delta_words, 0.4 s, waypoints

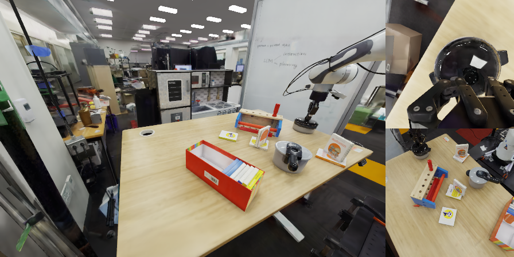R 768 310 808, 0 100 0, -54 0 -84, 30. Camera 406, 1 45 89, 100 -2 0

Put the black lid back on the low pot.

R left 1 down 2 near 3 tipaway 0 close 29
